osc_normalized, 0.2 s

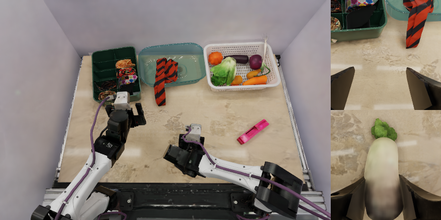R 234 -45 56, 72 -17 -68, -15 -98 8, 50. L 352 214 160, 87 -4 -48, 2 -99 13, 86. Camera 46 52 921, 38 2 -92, 1 -100 -2

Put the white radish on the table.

[-0.006, 0.007, -0.076, 0.001, -0.009, -0.002, 0.79, 0.000, 0.000, 0.000, 0.000, 0.000, 0.000, -1.00]
